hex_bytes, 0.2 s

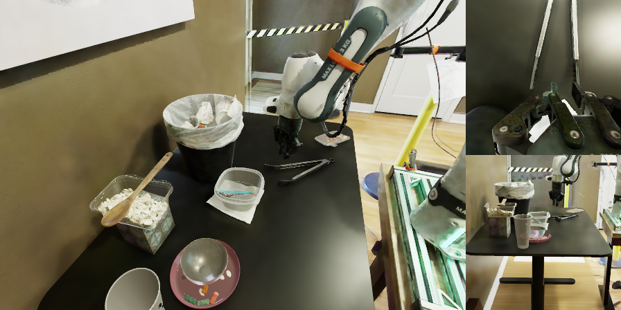R 165 509 675, -5 100 6, 43 7 -90, 28. Camera 642, -2 60 80, 100 4 0

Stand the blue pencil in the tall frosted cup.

68B81D7C382886B7E3AF3
